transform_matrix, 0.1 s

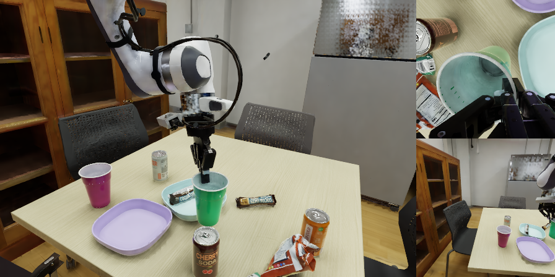R 513 -115 149, -17 -18 -97, 71 66 -25, 7. Camera -14 -329 481, 87 34 -36, 38 -93 2
matrix: -0.686 0.707 -0.171 0.513 0.728 0.661 -0.184 -0.115 -0.017 -0.251 -0.968 0.149; gripper: 0.007

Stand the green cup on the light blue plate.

matrix: -0.704 0.682 -0.197 0.545 0.710 0.678 -0.191 -0.084 0.003 -0.274 -0.962 0.171
